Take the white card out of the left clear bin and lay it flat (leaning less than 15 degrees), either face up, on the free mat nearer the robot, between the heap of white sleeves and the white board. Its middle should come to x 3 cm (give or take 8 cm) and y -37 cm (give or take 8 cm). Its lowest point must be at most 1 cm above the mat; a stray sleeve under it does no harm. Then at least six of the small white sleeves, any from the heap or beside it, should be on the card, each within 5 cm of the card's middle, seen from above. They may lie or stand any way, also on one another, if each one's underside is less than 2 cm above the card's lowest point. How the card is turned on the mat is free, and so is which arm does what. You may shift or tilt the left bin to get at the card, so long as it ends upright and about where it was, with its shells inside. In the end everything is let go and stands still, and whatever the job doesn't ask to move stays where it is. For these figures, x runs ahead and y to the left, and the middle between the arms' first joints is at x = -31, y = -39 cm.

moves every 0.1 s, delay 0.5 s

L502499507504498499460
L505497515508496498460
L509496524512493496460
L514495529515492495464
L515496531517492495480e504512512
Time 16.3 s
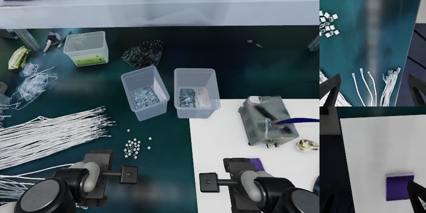C560 R548630258499600495504505600089e602541208 L455629265497600500500500400090e402541213

L516498529516492495494e504514512
L512495533517491496500
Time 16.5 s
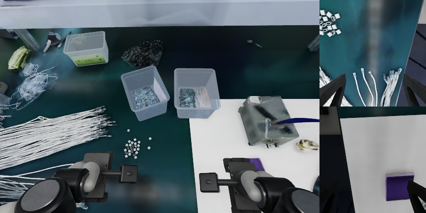C560 R548630258499600495504505600089e602541208 L455629267497600503501503400065e402541214

L512495534518491495500
L513498530516491494500
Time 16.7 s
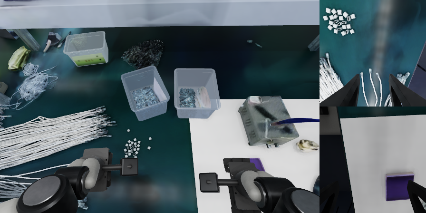C560 R548630258499600495504505600089e602541208 L457628273500599513507513401032e402544215

L514499528515491494500e508528512
L515497531515490494500e511529513
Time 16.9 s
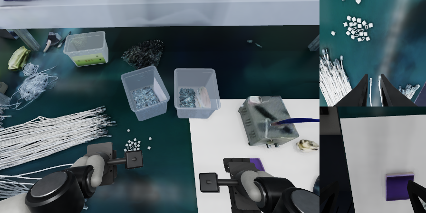C560 R548630258499600495504505600089e602541208 L460627278503597525514524404017e402547217

L513495535515489494500
L515496535514488491500
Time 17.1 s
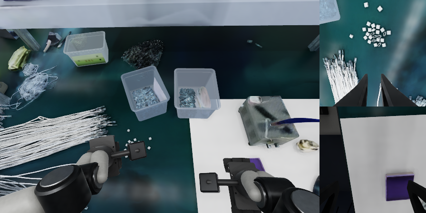C560 R548630258499600495504505600089e602541208 L462625286503592538521537409017e403551219

L514500532512488490500
L514501532510487489500
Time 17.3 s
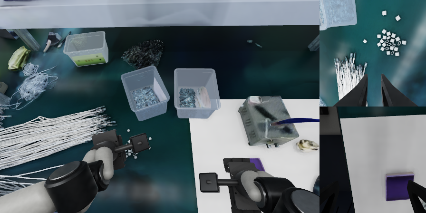C560 R548630258499600495504505600089e602541208 L465625292504587548528545416017e404558221

L514499532509487488500
L515498532507487487500e536552504
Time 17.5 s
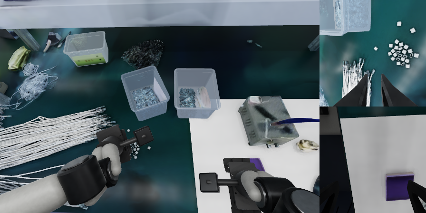C560 R548630258499600495504505600089e602541208 L468623299504581558536553423017e406564223

L514499531506487486500e542550503
L515501529504486485500
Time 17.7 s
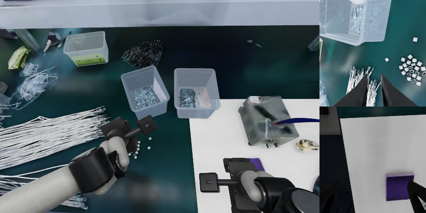C560 R548630258499600495504505600089e602541208 L470622306504574567546558433017e409572225

L514502528502487485500
L511496530503487485500
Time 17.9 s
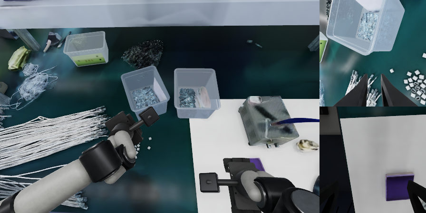C560 R548630258499600495504505600089e602541208 L473622313502569572556559441017e414581227

L510494530504487485500e549523506
L511496528502487485500e553521505
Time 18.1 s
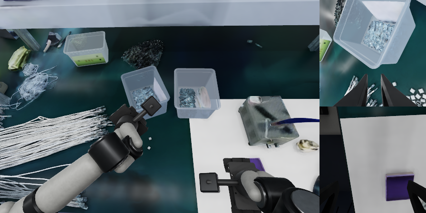C560 R548630258499600495504505600089e602541208 L475621320501565576566556450017e421590227

L514502524500488483500
L513500524501488483500
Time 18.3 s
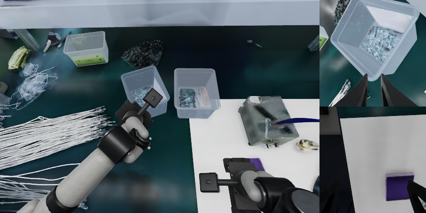C560 R548630258499600495504505600089e602541208 L478623325501565576576549457017e429598228

L509497526502487485500
L509498526501487485500e550497510
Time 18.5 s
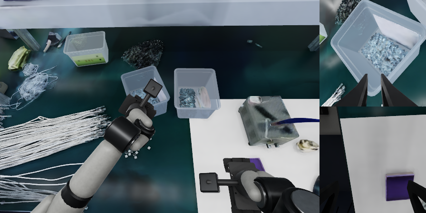C560 R548630258499600495504505600089e602541208 L480621332500563578584543466017e438602230

L510497526502487485500e552492510
L513497526502488484500
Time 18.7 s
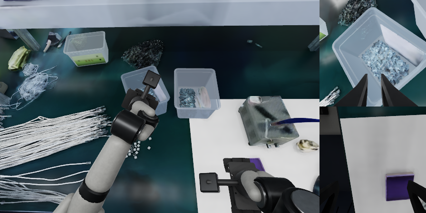C560 R548630258499600495504505600089e602541208 L482621337500562578591533474017e448605231

L513498525502488484500
L508500525502487486500
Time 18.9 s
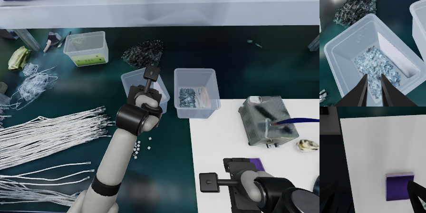C560 R548630258499600495504505600089e602541208 L485621342501562578596522482017e456606232

L509499523502489488500e536474512
L510499516501492491500e530478509
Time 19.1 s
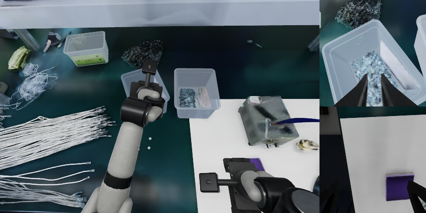C560 R548630258499600495504505600089e602541208 L485621347498561579599514491017e466605234

L510503508501497494500
L507506505
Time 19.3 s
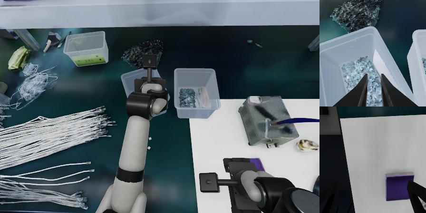C560 R548630258499600495504505600089e602541208 L489622352500561579600502499017e474602236

L500512502
L498512501500498499500
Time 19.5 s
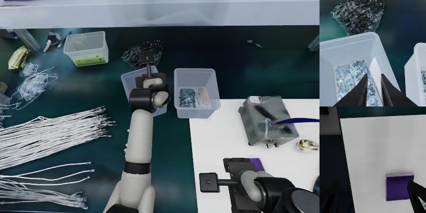C560 R548630258499600495504505600089e602541208 L489622357497561580599493509017e480598239

L498508501e506498500
L499507500e506497500
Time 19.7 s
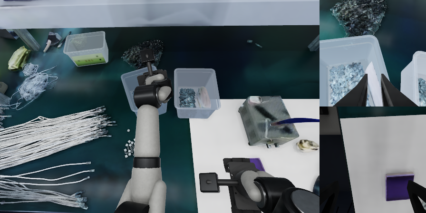C560 R548630258499600495504505600089e602541208 L491622360497560580598487513017e486594240

L502508500
L502506501
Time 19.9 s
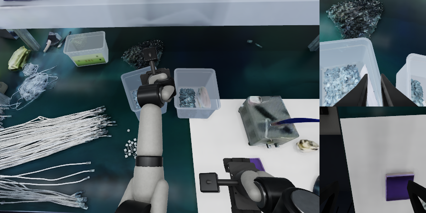C560 R548630258499600495504505600089e602541208 L493623361498559580598486513017e486593240

L499507501
L498505501
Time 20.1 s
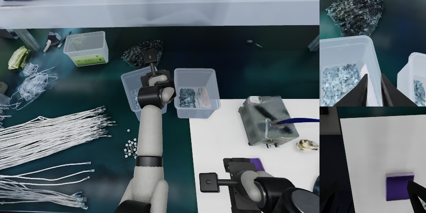C560 R548630258499600495504505600089e602541208 L492625361497559581598486513017e486593240

L498502500
L497499501
